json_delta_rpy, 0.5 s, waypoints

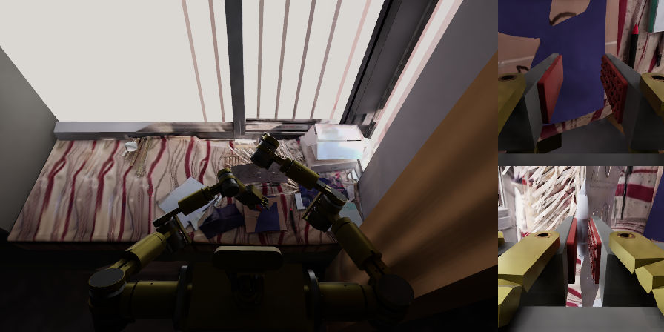R 642 -52 243, 40 7 -91, -90 -13 -41, 8. L 477 -68 86, 2 -48 -88, 4 -88 48, 31. Camera -154 -9 1358, 57 1 -82, 1 -100 -1

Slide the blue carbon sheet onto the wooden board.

{"right": {"position": {"x": -0.3, "y": -23.5, "z": -0.3}, "rotation": {"roll": 0.4, "pitch": -3.9, "yaw": -17.5}, "grip": 0.01}, "left": {"position": {"x": -8.5, "y": 154.3, "z": 19.3}, "rotation": {"roll": 12.5, "pitch": -0.2, "yaw": -1.4}, "grip": 0.55}}
